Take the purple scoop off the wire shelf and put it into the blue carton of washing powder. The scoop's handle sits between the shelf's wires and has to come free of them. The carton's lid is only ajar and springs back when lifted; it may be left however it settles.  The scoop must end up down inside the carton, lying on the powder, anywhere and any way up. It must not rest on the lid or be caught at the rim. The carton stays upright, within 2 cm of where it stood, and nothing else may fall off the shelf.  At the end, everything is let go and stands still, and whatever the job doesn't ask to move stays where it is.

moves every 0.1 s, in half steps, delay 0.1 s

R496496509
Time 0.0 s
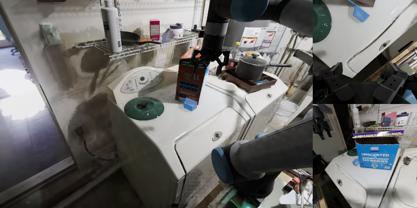C535 R555568401501600500600499492085

R487482532501504506500
R475462567505508511500
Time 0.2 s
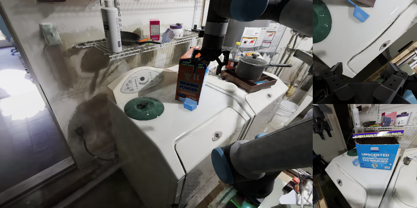C535 R555567402501600500600499492085

R463444605508512517500
R452430640509516521500
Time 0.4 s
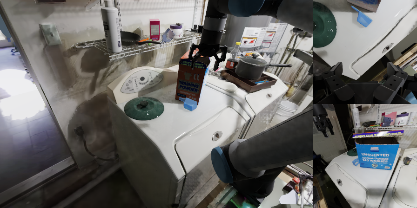C535 R552563409497600502599503489085

R447422670510518524500
R446420695511520528500
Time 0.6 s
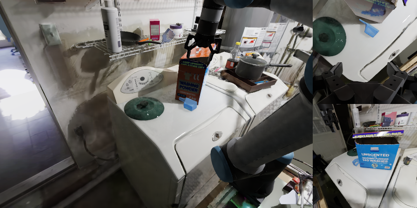C535 R546554427488599507598513483085

R449424715511520530500
R454430726512520532500
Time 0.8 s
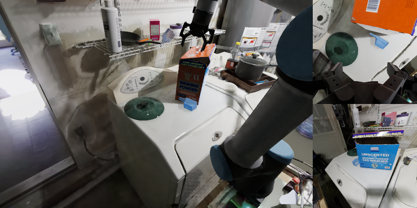C535 R543549441482598510596520479085

R461438733513518532500
R469450731513518532500
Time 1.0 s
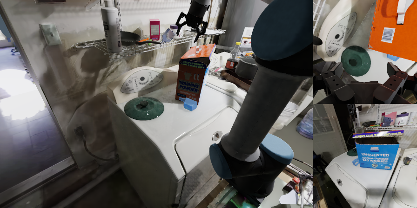C535 R538542462473595516592531474085

R479462722511516530500
R488476706511514530500
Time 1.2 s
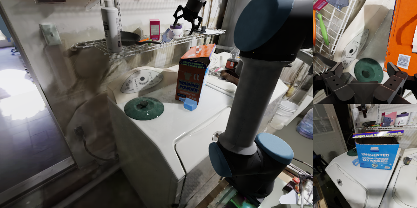C535 R536537483464591522586541471085

R495486684510512526500
R501494658510510524500
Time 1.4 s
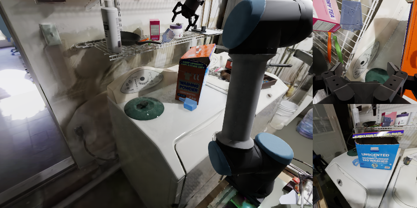C535 R534534502457586527581550469085

R505498628506508519500
R506504595504506516500
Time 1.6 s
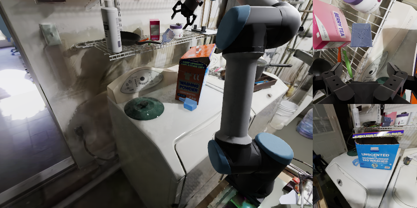C535 R534533516452582531576557468085

R505506556502504508500
R503506524
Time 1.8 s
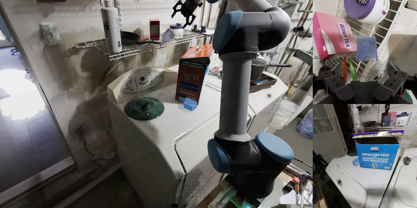C535 R535533524449579533573560468085

R501504506
R500504502
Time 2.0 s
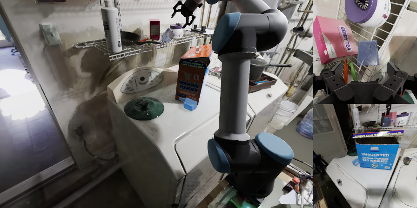C535 R535533525448579533572561468085

R500504502
R502506501
R502506501
R500504500
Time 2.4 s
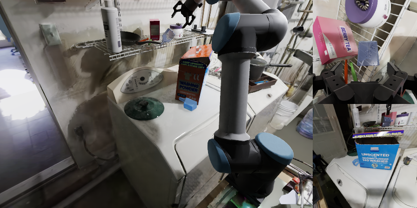C535 R535534525448579533572561468085

hold
hold
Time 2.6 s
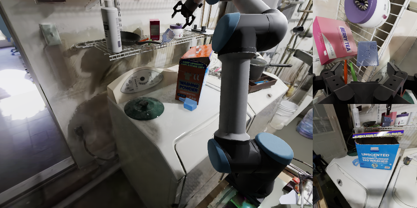C535 R535534525448579533572561468085

R495512503
R489522507
R491520506
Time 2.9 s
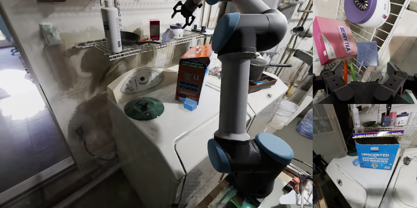C535 R535535526448579533572561468085

R491520506
R489524507500498502500
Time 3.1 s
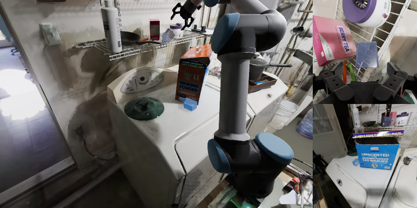C535 R534537526448579533572561468085

R491520506
R491520506
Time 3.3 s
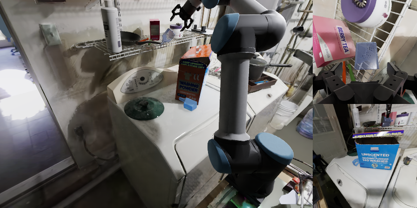C535 R533539527448579533572561468085

R489524507
R491522504
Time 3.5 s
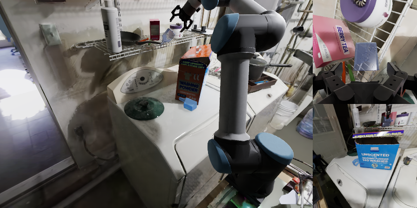C535 R533540528447578533572562468085

R489520505
R487522507
